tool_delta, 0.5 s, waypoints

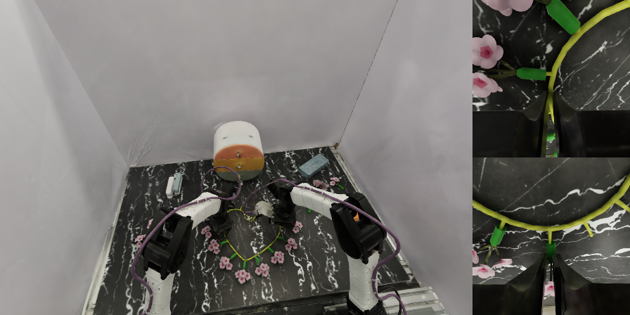R 185 866 445, -11 99 1, 8 0 100, 9. L -75 877 419, -6 99 12, 88 0 47, 5. Camera 892, -2 72 70, 100 3 0

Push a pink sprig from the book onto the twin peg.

R532505498499516499491 L485517511493493501495
